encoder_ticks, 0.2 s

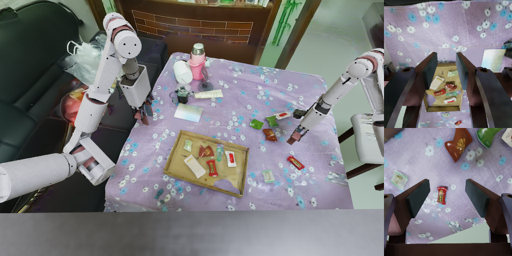R joints 141 -51 -116 -100 60 127 -14, 465 -402 117, 0 0 -100, 73 -68 0, 56. L joints -125 -103 132 -109 -24 141 -134, 498 145 198, 1 -1 -100, 95 -30 1, 30. Torso joints 502. Base. Head 0 57. Camera 117 1 716, 54 -2 -84, -1 -100 1
3650,1470,732,916,2734,3488,1886,56,622,875,3554,808,1776,3648,527,30,502,0,0,2048,2048,2700

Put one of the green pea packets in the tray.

3663,1445,717,961,2708,3470,1868,58,622,875,3554,808,1776,3648,527,30,502,0,0,2047,2048,2699
